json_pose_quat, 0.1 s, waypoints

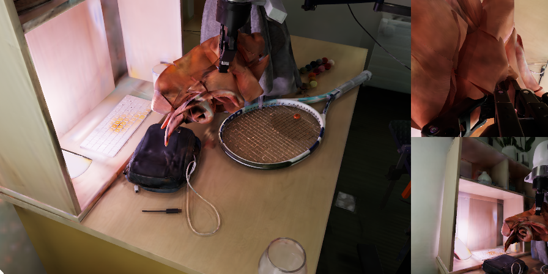R 660 -73 307, 12 0 -99, -11 99 -1, 9. Camera 648 722 761, 5 -76 -65, -100 -7 0
{"arm": {"position": [0.660, -0.073, 0.307], "rotation": [0.061, -0.053, 0.997, -0.004], "gripper": 0.009}}

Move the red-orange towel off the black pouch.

{"arm": {"position": [0.582, -0.020, 0.314], "rotation": [0.070, -0.063, 0.995, -0.013], "gripper": 0.000}}
